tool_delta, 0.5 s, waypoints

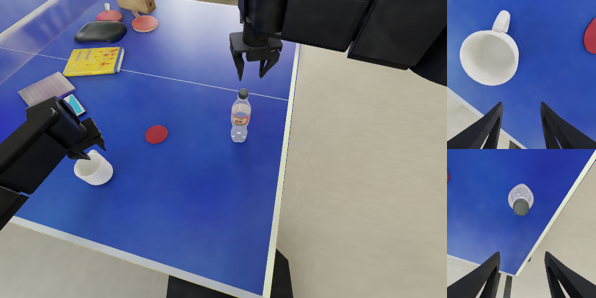R 66 336 411, -1 100 0, 99 1 17, 51. L -379 506 286, 1 100 0, 77 0 63, 44. Base. Camera 668, 0 86 50, 100 1 0

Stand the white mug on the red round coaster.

R500500500500500500501 L521485517502502501499 B500500500
